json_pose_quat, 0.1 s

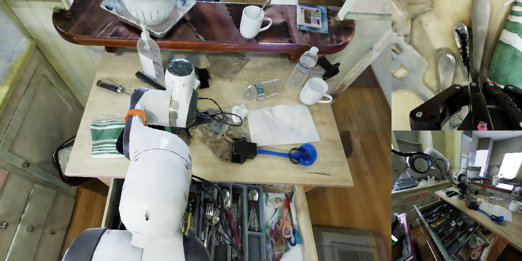R 754 -22 23, 9 5 -99, -38 92 1, 8. Camera 309 -111 802, 46 3 -89, 9 -100 1
{"arm": {"position": [0.754, -0.022, 0.023], "rotation": [0.050, -0.195, 0.979, 0.015], "gripper": 0.008}}

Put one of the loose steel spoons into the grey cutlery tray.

{"arm": {"position": [0.756, -0.023, 0.021], "rotation": [0.050, -0.195, 0.979, 0.007], "gripper": 0.000}}
